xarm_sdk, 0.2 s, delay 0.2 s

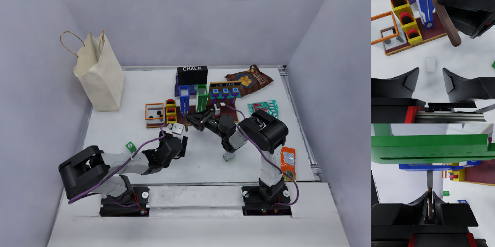R 330 27 138, 63 78 0, -1 0 -100, 12. L 231 87 69, 83 -25 -50, -29 -96 -1, 66. Camera -171 40 954, 49 0 -87, -1 -100 0
right.set_servo_cartesian([329.6, 27.4, 138.2, -90.2, 0.4, -39.1])
right.set_gripper_position(126)
left.set_servo_cartesian([230.9, 86.8, 69.3, -179.4, -60.0, -17.4])
left.set_gripper_position(704)

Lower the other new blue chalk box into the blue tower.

right.set_servo_cartesian([329.5, 27.4, 138.2, -90.2, 0.4, -39.2])
right.set_gripper_position(0)
left.set_servo_cartesian([247.1, 79.2, 47.7, -181.7, -60.8, -13.4])
left.set_gripper_position(574)
